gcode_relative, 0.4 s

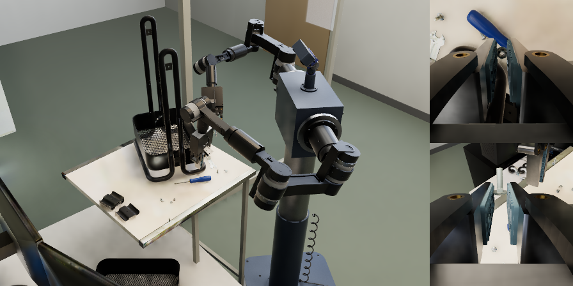R 377 -39 208, 5 81 -58, 100 -7 -1, 11. L 448 73 129, 6 -27 -96, 69 71 -15, 9. Camera 539 1559 1251, -9 -82 -56, -99 10 0

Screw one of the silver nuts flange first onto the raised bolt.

T1 G91 G1 X0.0 Y0.0 Z0.0 A0.0 B0.0 C0.0 S0.0
T2 G91 G1 X-67.0 Y-17.9 Z47.6 A-7.0 B-2.4 C-9.2 S0.0
